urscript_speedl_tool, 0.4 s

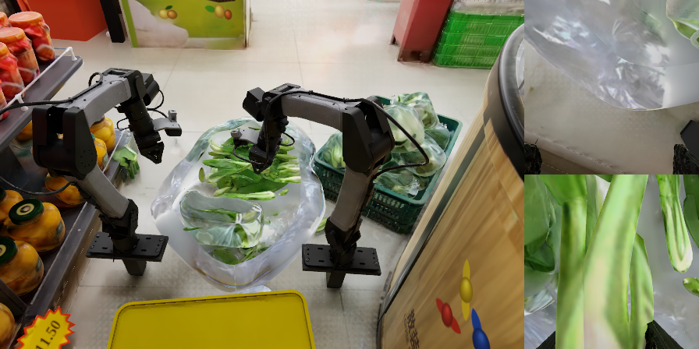R 1 641 733, -23 97 6, 33 2 94, 33. L -312 625 771, 10 99 7, 44 2 -90, 66. Camera 917, 1 67 74, 100 -1 0

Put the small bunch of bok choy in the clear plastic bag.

speedl(in_tool([0.029, -0.113, 0.019, 0.01, -0.02, -0.03]), a=5) # right
rq_move(177) # right
speedl(in_tool([-0.041, -0.061, -0.022, 0.02, 0.08, -0.24]), a=5) # left
rq_move(78) # left
